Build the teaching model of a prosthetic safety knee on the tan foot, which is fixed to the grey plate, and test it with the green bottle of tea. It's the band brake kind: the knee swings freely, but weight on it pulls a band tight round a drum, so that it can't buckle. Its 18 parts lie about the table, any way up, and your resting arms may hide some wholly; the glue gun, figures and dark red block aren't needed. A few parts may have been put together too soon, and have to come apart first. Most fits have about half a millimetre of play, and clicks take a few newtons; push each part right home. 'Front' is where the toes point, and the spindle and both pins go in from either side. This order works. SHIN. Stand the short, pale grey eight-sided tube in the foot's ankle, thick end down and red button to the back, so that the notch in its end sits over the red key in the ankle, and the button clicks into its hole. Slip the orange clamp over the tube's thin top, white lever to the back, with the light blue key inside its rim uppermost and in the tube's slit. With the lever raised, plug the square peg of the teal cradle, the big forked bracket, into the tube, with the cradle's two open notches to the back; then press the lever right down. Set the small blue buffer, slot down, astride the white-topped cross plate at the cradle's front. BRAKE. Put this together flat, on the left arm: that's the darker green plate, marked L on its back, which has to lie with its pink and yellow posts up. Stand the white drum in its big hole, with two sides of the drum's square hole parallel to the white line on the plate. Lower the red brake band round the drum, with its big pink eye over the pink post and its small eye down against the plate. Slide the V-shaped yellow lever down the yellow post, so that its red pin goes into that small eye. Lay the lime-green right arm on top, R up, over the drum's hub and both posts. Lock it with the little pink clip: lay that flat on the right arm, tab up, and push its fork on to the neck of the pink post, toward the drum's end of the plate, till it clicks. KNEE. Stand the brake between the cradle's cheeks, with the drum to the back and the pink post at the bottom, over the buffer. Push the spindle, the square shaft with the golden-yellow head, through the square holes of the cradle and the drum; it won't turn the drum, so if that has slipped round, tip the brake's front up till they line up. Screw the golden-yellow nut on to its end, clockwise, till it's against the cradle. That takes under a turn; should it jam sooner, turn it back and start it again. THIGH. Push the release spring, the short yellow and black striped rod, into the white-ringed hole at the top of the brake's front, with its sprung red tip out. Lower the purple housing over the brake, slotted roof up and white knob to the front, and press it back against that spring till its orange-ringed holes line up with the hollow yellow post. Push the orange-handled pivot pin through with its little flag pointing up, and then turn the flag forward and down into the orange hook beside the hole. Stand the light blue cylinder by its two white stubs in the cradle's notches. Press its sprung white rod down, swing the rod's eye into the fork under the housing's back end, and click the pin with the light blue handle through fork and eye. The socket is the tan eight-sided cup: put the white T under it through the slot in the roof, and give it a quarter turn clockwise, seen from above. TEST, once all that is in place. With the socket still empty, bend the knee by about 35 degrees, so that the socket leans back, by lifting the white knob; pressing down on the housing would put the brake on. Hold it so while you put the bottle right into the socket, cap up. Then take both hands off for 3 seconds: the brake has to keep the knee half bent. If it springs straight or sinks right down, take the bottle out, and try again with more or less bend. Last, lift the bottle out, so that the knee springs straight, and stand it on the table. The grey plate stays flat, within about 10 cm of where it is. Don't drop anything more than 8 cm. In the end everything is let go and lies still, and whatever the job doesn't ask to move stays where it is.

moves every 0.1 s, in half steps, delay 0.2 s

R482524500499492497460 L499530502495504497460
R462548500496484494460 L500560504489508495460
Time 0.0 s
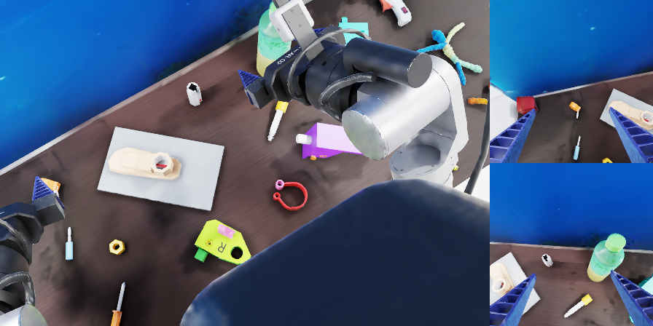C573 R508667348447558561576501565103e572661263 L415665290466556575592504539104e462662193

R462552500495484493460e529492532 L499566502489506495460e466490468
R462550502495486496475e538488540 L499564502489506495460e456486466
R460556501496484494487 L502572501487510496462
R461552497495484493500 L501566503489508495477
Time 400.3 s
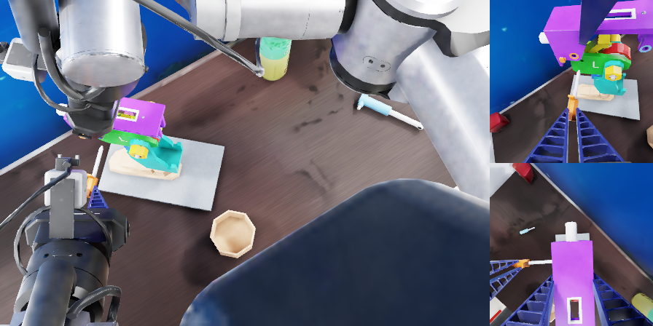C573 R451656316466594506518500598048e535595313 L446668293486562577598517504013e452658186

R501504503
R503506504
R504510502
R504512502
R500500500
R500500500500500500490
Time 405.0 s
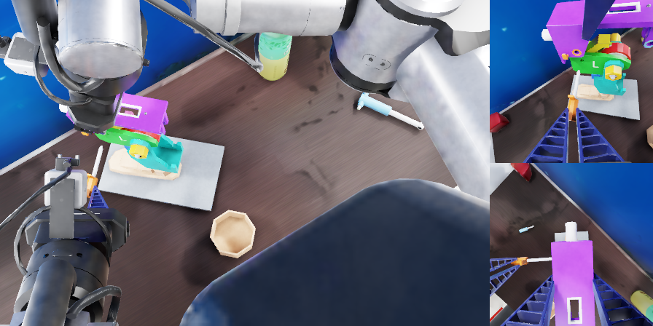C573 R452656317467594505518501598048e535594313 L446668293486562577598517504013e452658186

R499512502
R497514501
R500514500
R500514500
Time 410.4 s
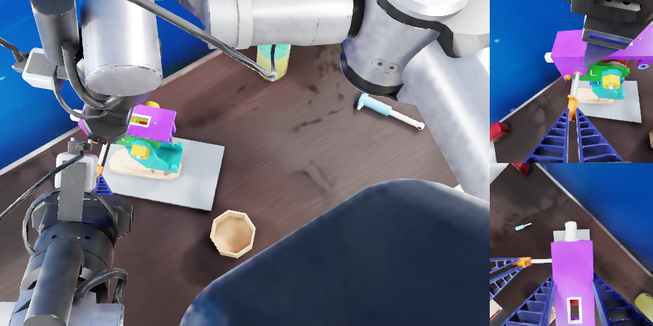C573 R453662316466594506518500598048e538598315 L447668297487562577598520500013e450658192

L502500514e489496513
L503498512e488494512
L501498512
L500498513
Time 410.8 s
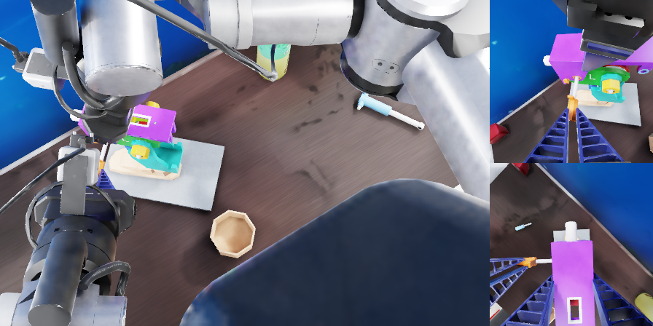C573 R454662316466594506518500598048e538598315 L448668299487563577598520500013e450658193

L500498513
L500498513
L500498513
L501498512
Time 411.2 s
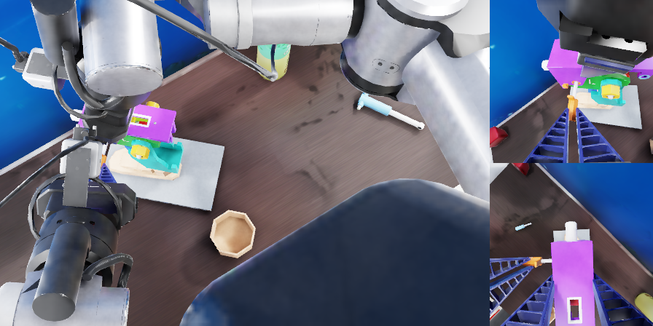C573 R454662316466594506518500598048e538598315 L448668301487563577598520500012e449658196

L499498511
L500498509e489494508
L500498509e488494507
L500498509
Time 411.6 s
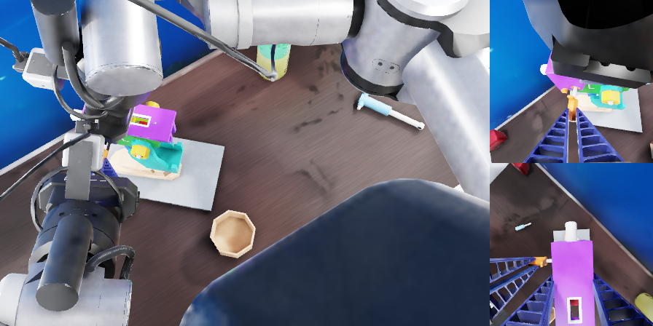C573 R454662316466594506518500598048e538598315 L448668303487563577598520500012e449658198

L499498506
L498498504
hold
hold
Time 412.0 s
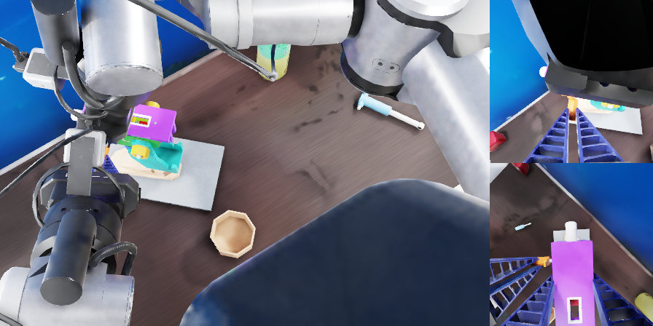C573 R454662316466594506518500598048e538598315 L449668305487563577598520500012e447657199

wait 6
L500498500500500500518
L500498500500500500518
L500500500500500500515
hold
hold
hold
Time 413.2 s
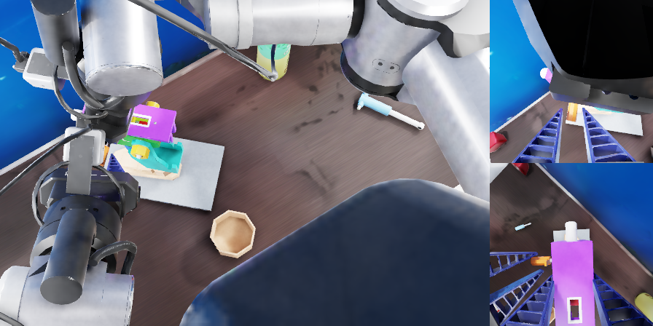C573 R454662316466594506518500598048e538598315 L449668305487562577598520500029e447657199

hold
L501502498505500485500
L502502501511500472500
L494504499513500468500
L495506497512500466500
L493506497512498466500
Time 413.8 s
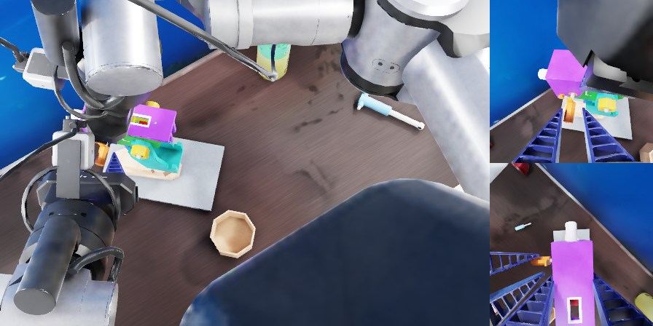C573 R454662316466594506518500598048e538598315 L450667305496559581600507500029e448657195

L493506497512498466500
L495506497511500468500
L492506498511500468500
L494506499512500466500
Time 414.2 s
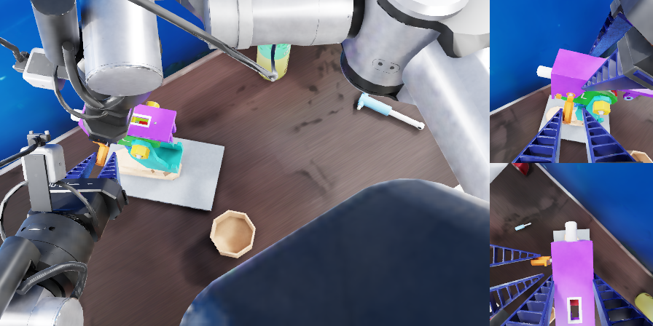C573 R454662316466594506518500598048e538598315 L450668305510550586598482499029e449658187

L493508497512498466500
L493508497512498466500
L495506497512498466500
L494506499512498466500
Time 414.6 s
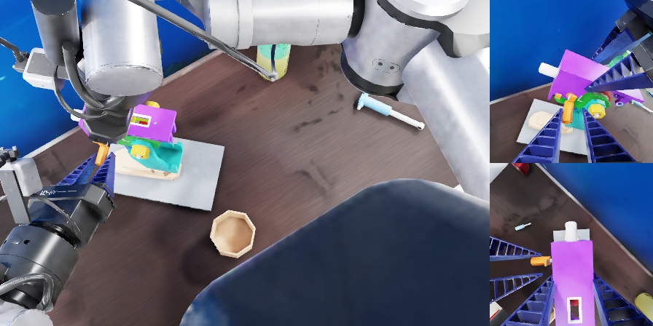C573 R454662316466594506518500598048e538598315 L450668305522537590591459495029e451657183

L496506500512500466500
L496508500512500466500
L496508500512500466500
L496506500505498480500
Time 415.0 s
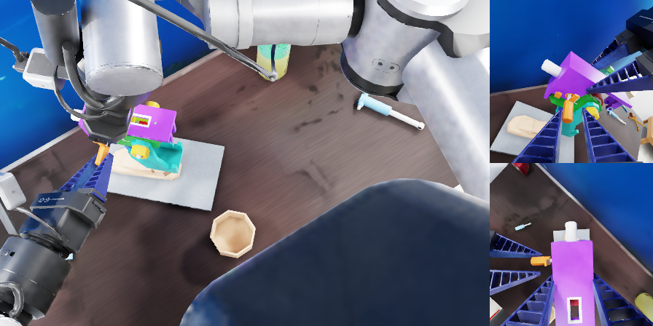C573 R454662316466594506518500598048e538598315 L450668305530522593578438489029e453658181

L496506498501498494500
hold
hold
hold
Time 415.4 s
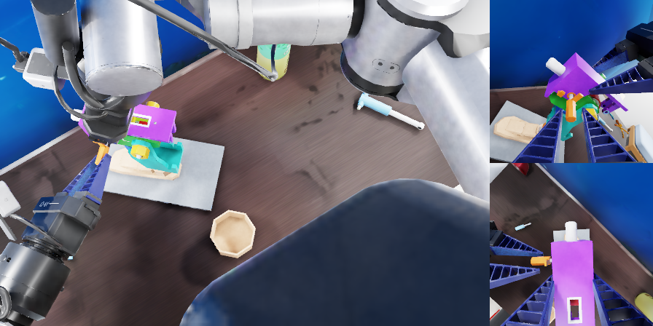C573 R454662316466594506518500598048e538598315 L449669305532515594571430487029e455659181

hold
L500502500500500496500
L498504499499502493500
L498504499498502495470
L499500502499500497470
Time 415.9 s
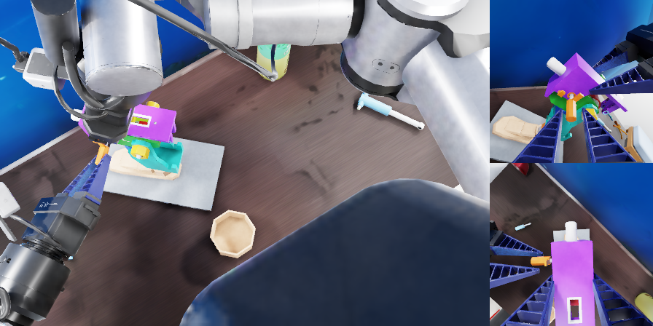C573 R454662316466594506518500598048e538598315 L449669305532514594569429487029e455659182

L500500500500500500483
L500500500499500502488
L500500500499500502488
L500500500500500500488
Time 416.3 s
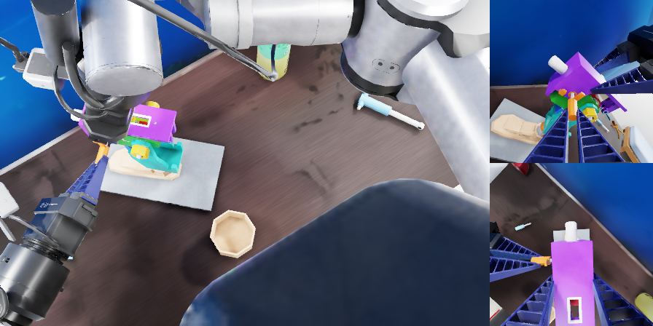C573 R454662316466594506518500598048e538598315 L449669305533514594568427487013e455659182

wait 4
L500500500500500504490
L499498497498500508490
L500500500
L502500505
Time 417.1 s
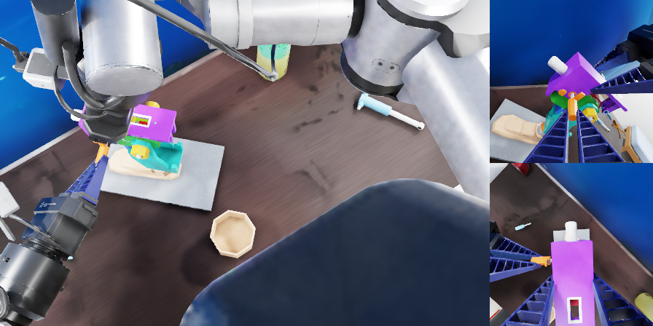C573 R454662316466594506518500598048e538598315 L449669305532515593569429487013e455659182

L501500507
L501500507
L502500510e487496498
L502500510e487496500
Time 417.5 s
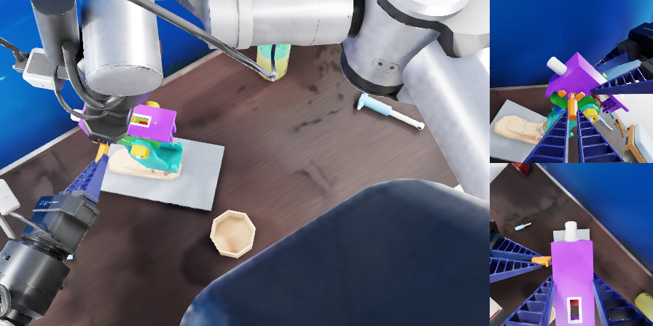C573 R454662316466594506518500598048e538598315 L449669305532516593570430488013e454659182

L502500505
L500500504
hold
hold
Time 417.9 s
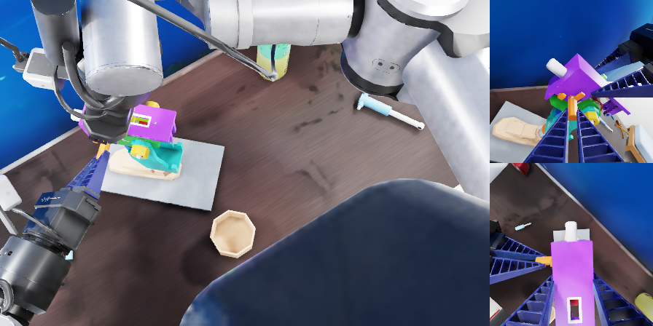C573 R454662316466594506518500598048e538598315 L449669307532516593570430488013e453658182

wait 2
L501500503497500483490
L502500505494500466490
L502500505494500462490
L501500503494500462490
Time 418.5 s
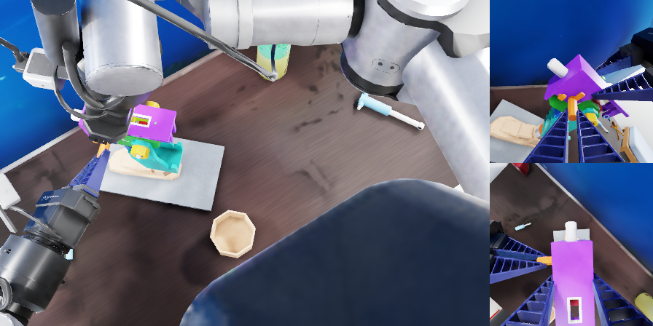C573 R454662316466594506518500598048e538598315 L449669307533515593567427489013e452658183

L500500500492500461490
L500500500492500461490
L500500500494500462490
L500500500494500462490
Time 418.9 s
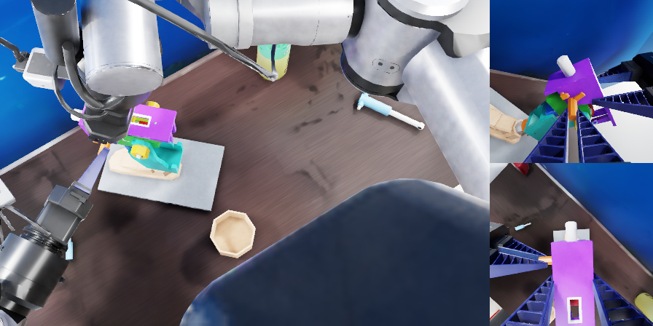C573 R454662316466594506518500598048e538598315 L450669308536509593540409494013e452659186

L500500500492500461490e494498504
L500500500492500461490e493498501
L500500500494500462490
L500500500494500462490
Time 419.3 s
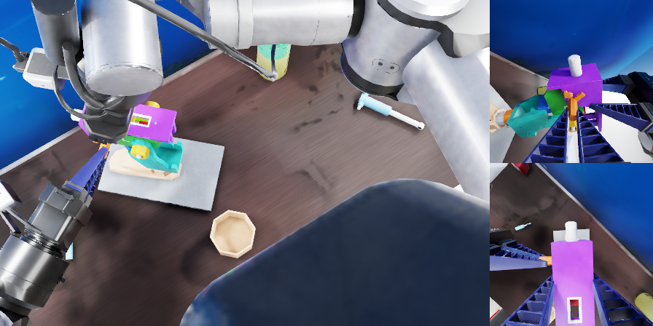C573 R454662316466594506518500598048e538598315 L450669308538503592512401498013e452659187

L500500500495500478490
hold
hold
hold
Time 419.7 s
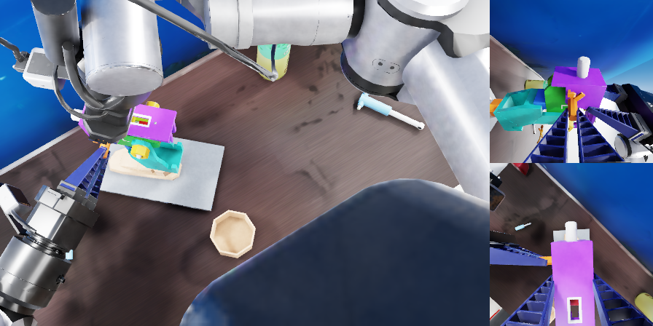C573 R454662316466594506518500598048e538598315 L450669308538499592492400502013e452659188

L502500501498500486490
L502500501496500471490
L500500500494500466490
L500500500494500466490
L500500500494500466490
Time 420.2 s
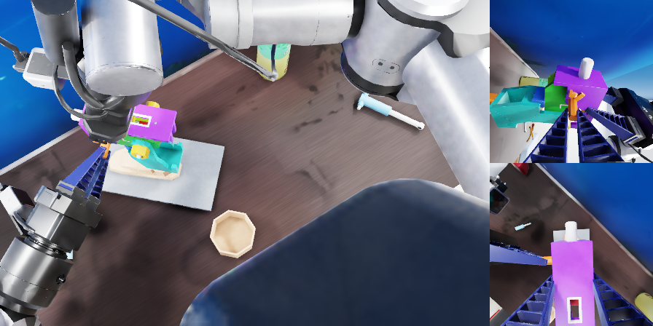C573 R454662316466594506518500598048e538598315 L450669308538496592479402505013e453659189

L500500500494500466490
L500500500494500466490e497498496
L500500500494500466490e495498496
L500500500494500466490
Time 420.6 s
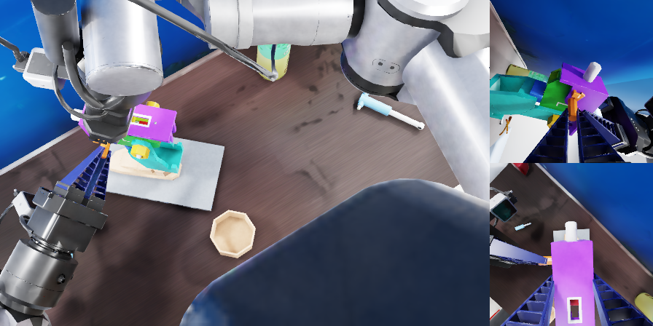C573 R454662316466594506518500598048e538598315 L449669308537491593456410509013e454660190

L500500500494498466490
L500500500494498466490
L500500500494500466490
L500500500496500480490
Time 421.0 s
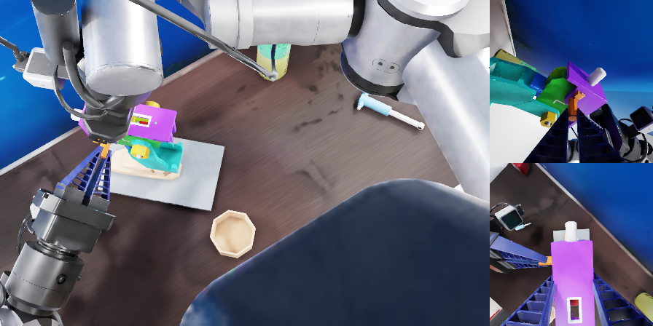C573 R454662316466594506518500598048e538598315 L449668308534487593436424512013e455660189

L500500500499500493490e494498495
hold
hold
hold
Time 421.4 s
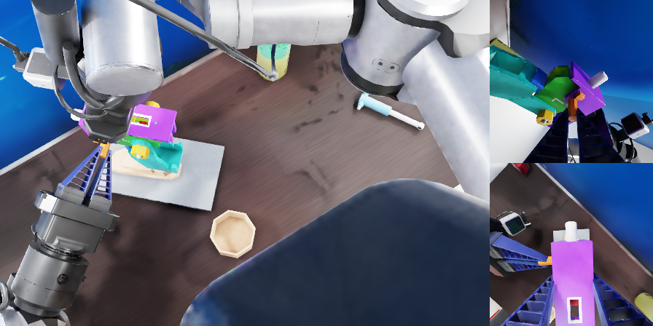C573 R454662316466594506518500598048e538598315 L449668308532485594428432514013e455660189

hold
R501500498498502499514 L500500500500500500514
R499500497498502499511 L502498501500500500511
R498500499501500498509 L502498501500500500509
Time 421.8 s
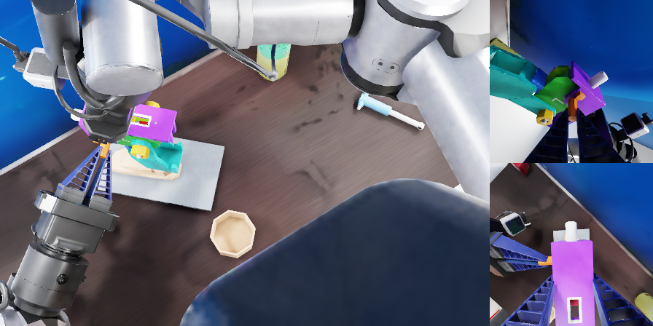C573 R454662316466594506518501598048e538598315 L449668308532485594428432514013e455660189

R495498497
R495498497
R496498498
R495498497
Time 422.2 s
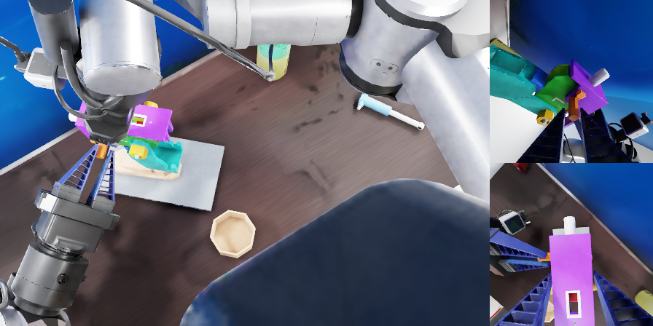C573 R454662316468595506519500598057e537598315 L449668308532485594428432514023e455660189

R496498500
R496500500
R497500501
hold
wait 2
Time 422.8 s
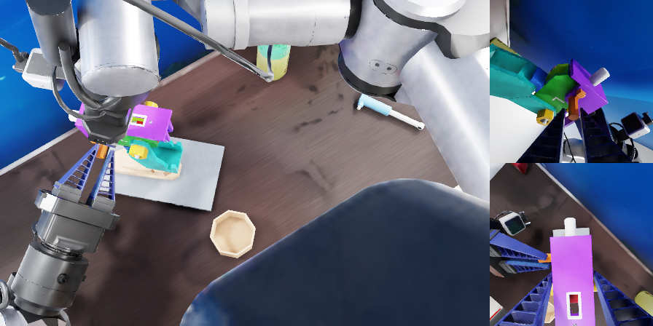C573 R454662316468594506519500598057e537597314 L450668308532485594428432514023e455660189

R508478497 L493504481
R517454497 L487506463
R529448500496508503500 L488506455
R535458501493516501500 L494504457
R548474505488526501478 L506502459
R555482506488532503478 L513502460
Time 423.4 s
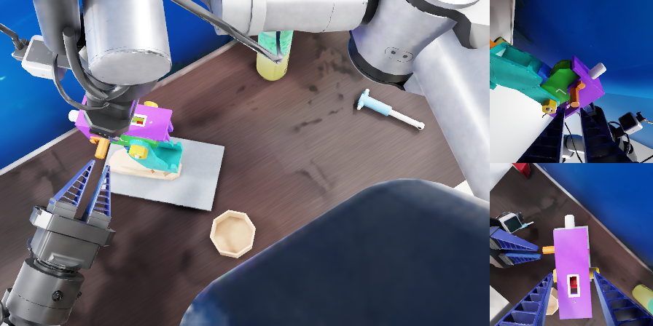C573 R458655316467594506522502597057e541594316 L448669301532485594428433514023e455659184

R560486509486534502487 L509500476
R560488504486534502500 L502498492
R561488507486536502500 L497496501
R562488505484536501500
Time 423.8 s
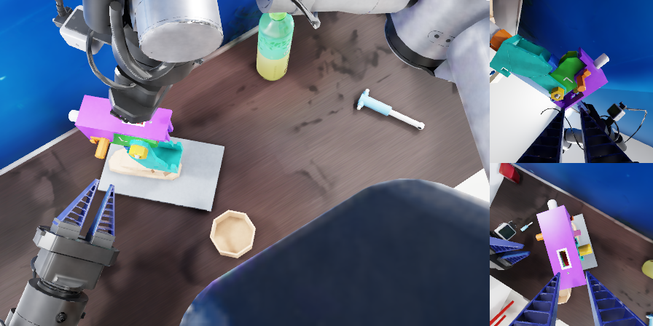C573 R468651317466594505544511589037e551593320 L450670295532485594427433514023e458659178

R561486507484536501500 Le489496495
R560488509486536502500 Le487496494
R560488509486536502500e561506503
R559488506486536502500e563506499
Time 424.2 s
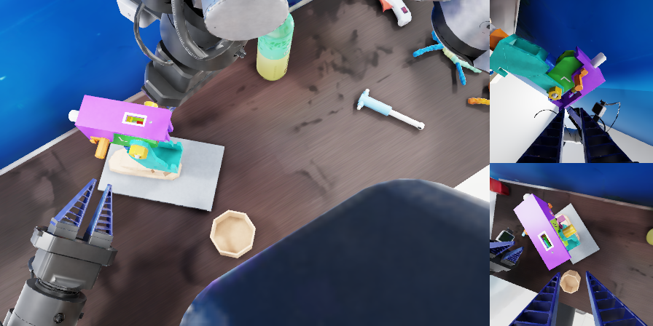C573 R480648318466594503565521573037e564593322 L450669295532485594428432514023e457659178

R559488506486536502500
R559488506486534502500
R558492508486536502500
R556498509486536502500
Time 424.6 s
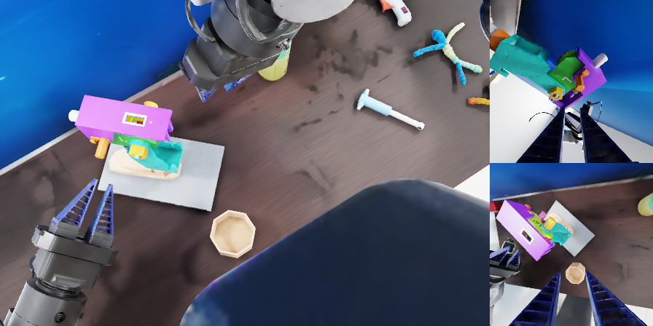C573 R492646320466594503581528551037e576593322 L450670295532485594428432514023e456658178

R553512510486536502500
R549526513485536504500
R548536512484536501500
R547538514484536501500
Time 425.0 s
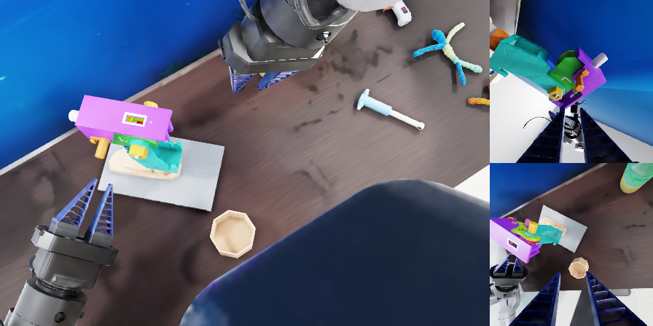C573 R503647322464593502591534525037e589592319 L450670295532485594428432514023e456658178

R545538513486536502500
R547540514486538502500
R546540511484536501500e548504474
R548540512484536501500e544502472
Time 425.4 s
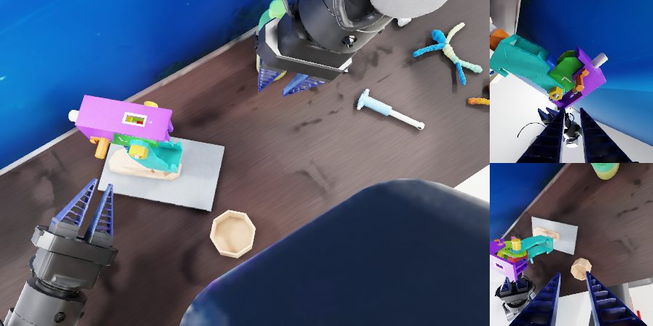C573 R512654325463593502593537496037e601592314 L450670295532485594428432514023e456658178

R547538514484538501500
R547538514484538501500
R547540514486536502500
R549540514486538502500
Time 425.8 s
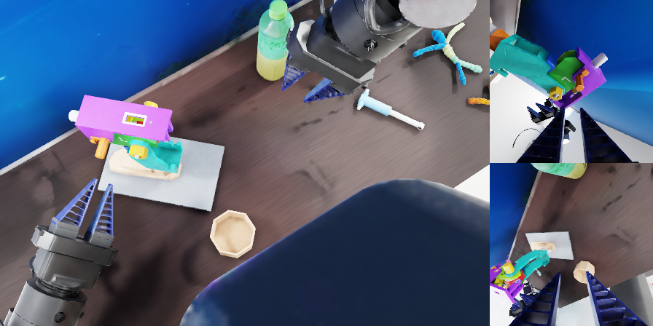C573 R519661327462592501589537472037e608591309 L450670295532485594428432514023e456658178

R547540514484538501500
R547540514484536501500 Le491496496
R549542514484538501500 Le491496496
R550542515484538501500
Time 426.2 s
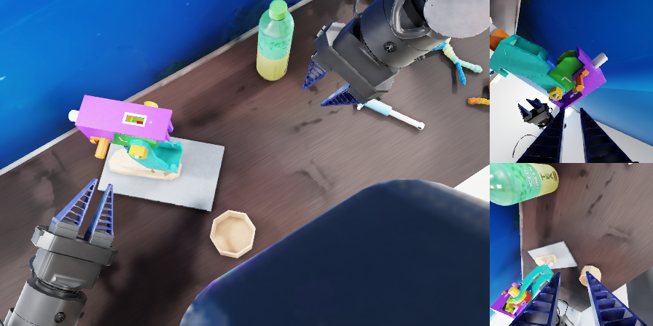C573 R529670331460592502575534443037e615587304 L450669295532485594428432514023e456658178

R549542513485538499500
R551542513485538499500
R549540513484536501500
R550542515484538501500
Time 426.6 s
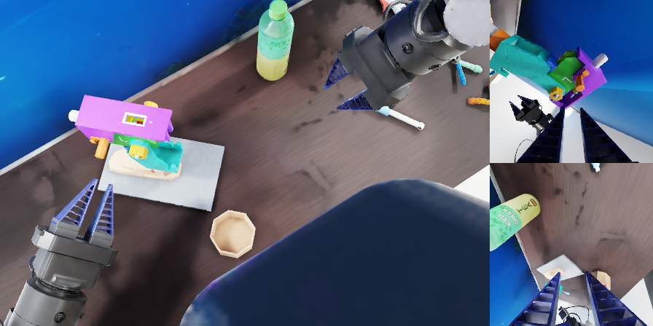C573 R537677333459591503559529424037e618585301 L450670295532485594428432514023e455658177

R548542516484538501500
R549542514484538501500
R549540514484538501500
R548542512484538501500
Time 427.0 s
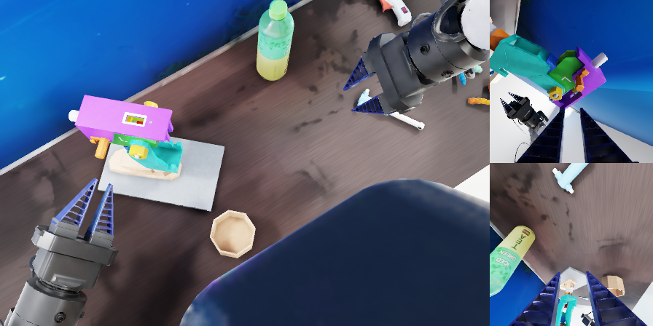C573 R547686337458591504533519408037e620585299 L450670295532485594428432514023e455658177

R547542514486538502500
R547542514484536501500
R549540514484536501500
R547540514486538502500
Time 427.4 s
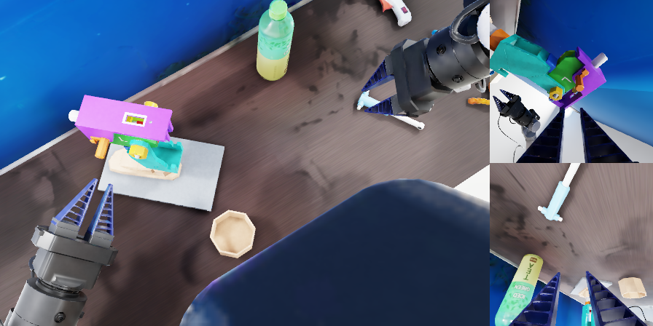C573 R556694340458591505508509401037e621588298 L450670295532485594428432514023e455658177

R549542513492540503500
R548542512495540502500
R544538510497534501500
R535532510499530502500e513524482
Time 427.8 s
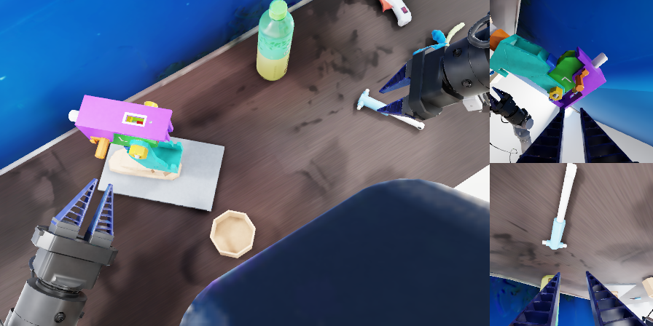C573 R564701343458590509484502401037e622591297 L450670295532485594428432514023e455658177

R528528507499524502500e512522484
R513514506501512503500
R506512505500508500500
R505516504500508500500
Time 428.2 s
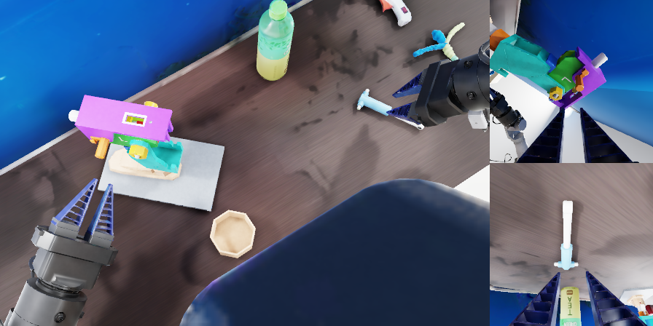C573 R571708345459590517463500407037e625596294 L450670295532485594428432514023e455658177

R503518504
R503516504499504502500
R503514504499504502500
R501512503500506500500
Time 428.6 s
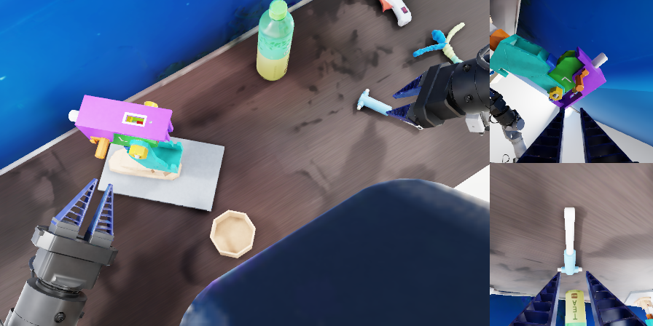C573 R572711346460590519459501409037e625598293 L450670295532485594428432514023e455658177

R501510503
R499510502500504500500
R501508503
R502504501
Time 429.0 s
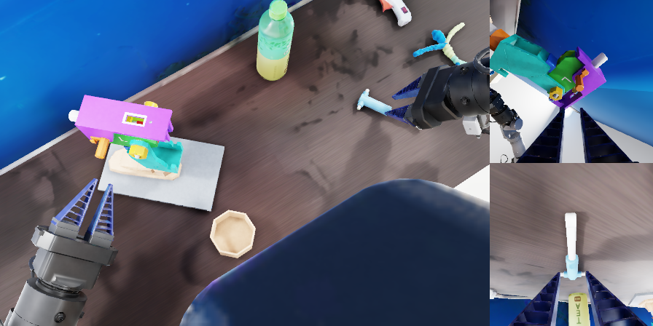C573 R572713346460590520456501410037e624600293 L450670295532485594428432514023e455658177

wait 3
L503500499e503500499
L507502499498502499500e504502500
L512504499496504498500e504502500
L517502497495506496500e504502500
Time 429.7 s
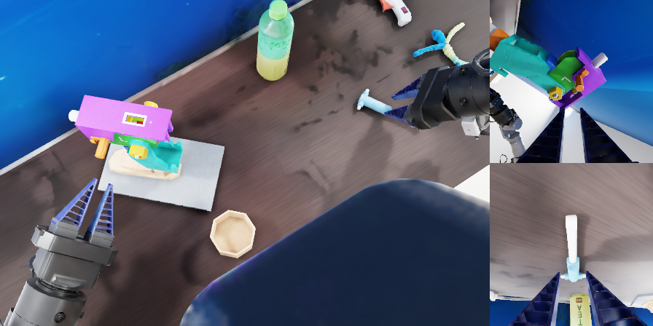C573 R572714347460589521455501411037e624601293 L450670295532485594428432514023e455658177

L521504497491508496500e507502499
L524506496489510495500e509502500
L525508494489512495500e508502502
L527512495485512495500e509502500
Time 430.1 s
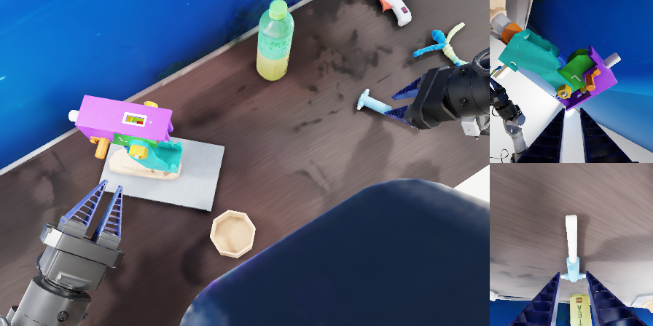C573 R572714347460589521455501411037e624601293 L453671295536489593427435521023e456658177

L527516495481510493500e512504499
L526518492481510493500e513504500
L522524491477510493500e513504500
L518528491474506494500e513504500
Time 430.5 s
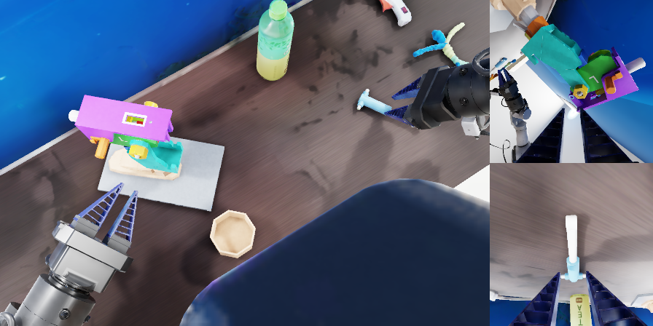C573 R572714347460589521455501411037e624601293 L459675294544499590426443536023e458659177

L513530491471504495500e514502498
L508536488468502493500e514502498
L499536488467498495500e513504500
L491542487464494496500e516504499
